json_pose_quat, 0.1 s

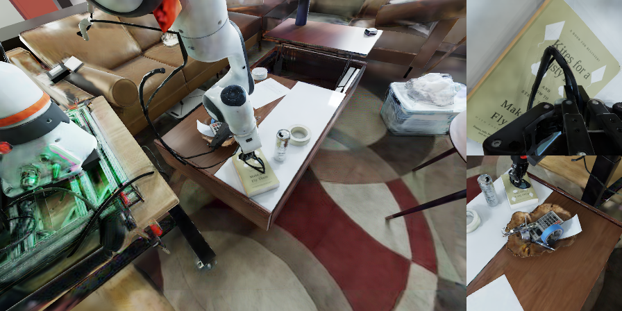R 492 -194 90, 22 5 -97, 90 37 23, 8. Camera 162 -562 718, 34 52 -78, 77 -63 -8
{"arm": {"position": [0.492, -0.194, 0.090], "rotation": [0.078, 0.553, 0.825, 0.085], "gripper": 0.008}}

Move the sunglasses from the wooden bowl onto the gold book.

{"arm": {"position": [0.491, -0.199, 0.077], "rotation": [0.087, 0.548, 0.829, 0.073], "gripper": 0.000}}
